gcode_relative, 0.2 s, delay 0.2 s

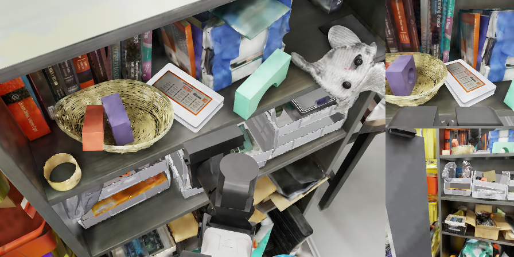R 535 44 428, 85 48 -21, 49 -87 0, 0. Camera 146 0 1134, 53 6 -85, 11 -99 0

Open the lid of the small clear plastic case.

G91 G1 X6.0 Y3.5 Z-4.2
